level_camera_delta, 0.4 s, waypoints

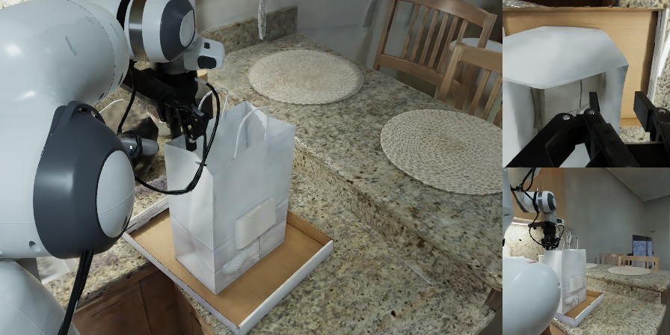R -134 542 762, 1 100 1, -74 0 68, 40. Camera 867, 0 62 78, 100 0 0

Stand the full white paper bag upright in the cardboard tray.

R483385478499499501530
